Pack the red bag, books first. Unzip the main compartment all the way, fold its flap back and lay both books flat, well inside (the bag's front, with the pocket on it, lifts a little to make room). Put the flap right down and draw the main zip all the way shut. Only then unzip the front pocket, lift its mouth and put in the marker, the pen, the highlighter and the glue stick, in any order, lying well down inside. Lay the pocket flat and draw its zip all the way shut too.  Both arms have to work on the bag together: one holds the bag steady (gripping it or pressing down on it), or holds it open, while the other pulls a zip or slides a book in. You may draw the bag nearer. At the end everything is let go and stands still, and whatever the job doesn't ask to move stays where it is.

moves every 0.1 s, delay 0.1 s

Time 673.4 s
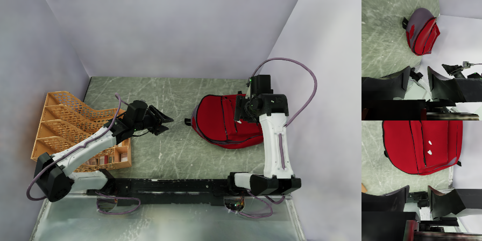C559 R571669358506587549599500488052 L492685360564556553543417535050

L499503500
L499503500
L499503500
L499503500
L500503500
L500503500
L500503500
L499503500
L499502500
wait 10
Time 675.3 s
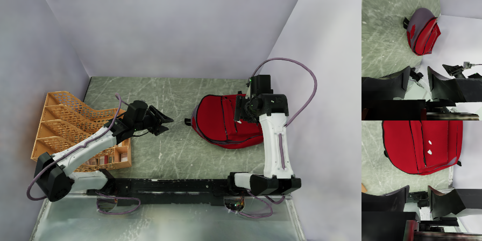C559 R571669358506587548599500488052 L491686360563556553544417535050

hold
hold
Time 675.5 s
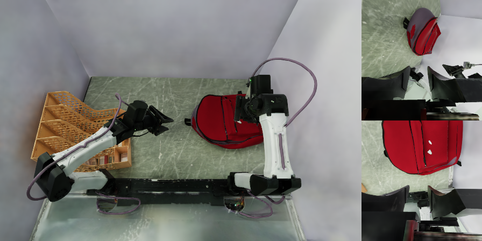C559 R571669357506587548599500488052 L491686360563556553544417535050

done
